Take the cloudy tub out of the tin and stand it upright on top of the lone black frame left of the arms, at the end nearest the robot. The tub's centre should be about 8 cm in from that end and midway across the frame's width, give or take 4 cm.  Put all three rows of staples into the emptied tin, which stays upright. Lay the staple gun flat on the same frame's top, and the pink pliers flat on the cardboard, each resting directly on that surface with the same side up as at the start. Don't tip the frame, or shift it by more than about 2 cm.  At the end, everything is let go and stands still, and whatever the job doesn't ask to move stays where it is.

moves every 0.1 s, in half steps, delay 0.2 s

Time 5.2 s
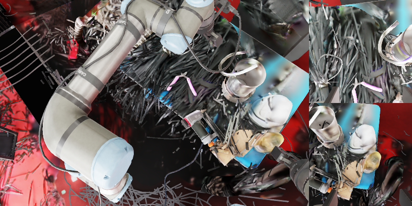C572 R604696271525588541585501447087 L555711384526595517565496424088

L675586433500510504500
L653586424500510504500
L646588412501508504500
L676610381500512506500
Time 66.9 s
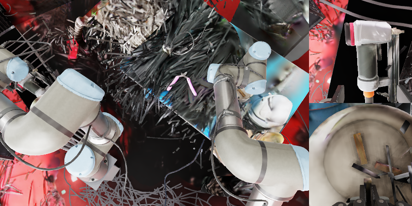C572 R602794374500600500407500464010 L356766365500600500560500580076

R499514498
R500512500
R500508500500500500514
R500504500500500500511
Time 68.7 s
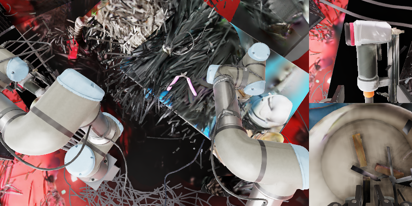C572 R602794374500600500407500464021 L356766365500600500560500580076

R436408497500506500505
R445446498500506500505
R478478498
hold
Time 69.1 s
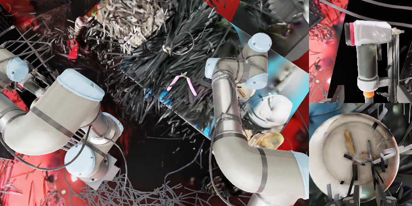C572 R594777374500600500406500466026 L356766365500600500560500580076

hold
hold
R473504502
R397512506
R308520503500504500500
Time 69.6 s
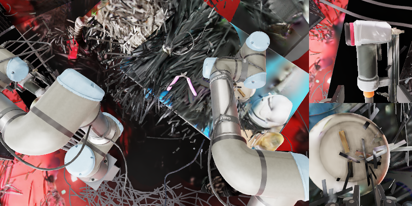C572 R593776374500600500406500467026 L356766365500600500560500580076

R254522492500506500500
R266522479500508500500
R332516478
R419506487
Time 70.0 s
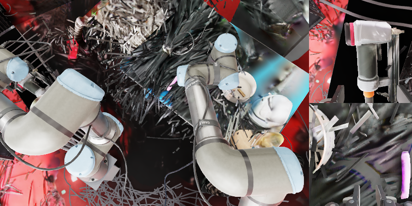C572 R560779373500600499405500469026 L356766365500600500560500580076

R481500497
hold
hold
hold
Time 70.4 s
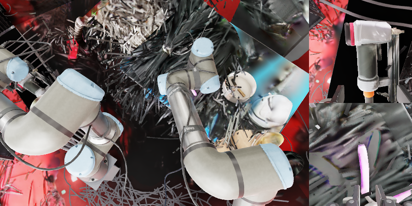C572 R545781371500600499405500470026 L356766365500600500560500580076

hold
R500502500
hold
R500506500
R500506500
R500508500
R500510500
R500510500
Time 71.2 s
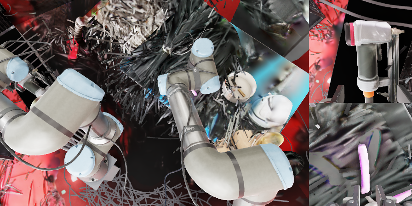C572 R545781371500600500405500470026 L356766365500600500560500580076

R500510500
R500510500
R500510500
R500510500
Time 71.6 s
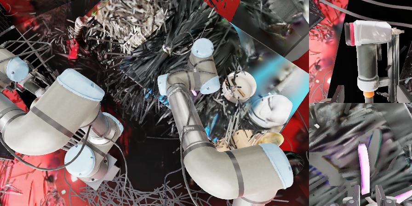C572 R545782371500600500405500470026 L356766365500600500560500580076

R502510499
R502512499
R502510499
R500510500
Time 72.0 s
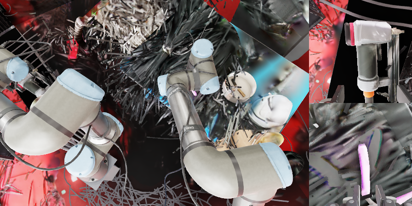C572 R545783371500600500405500470026 L356766365500600500560500580076

R500510500
R500510500
R500510500
R500510500
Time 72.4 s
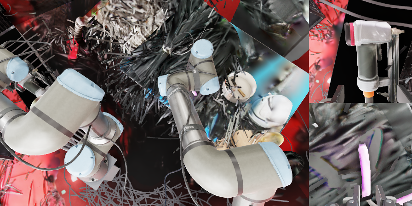C572 R545784371500600500405500470026 L356766365500600500560500580076

R502512499
R502510499
R502510499
R500510500
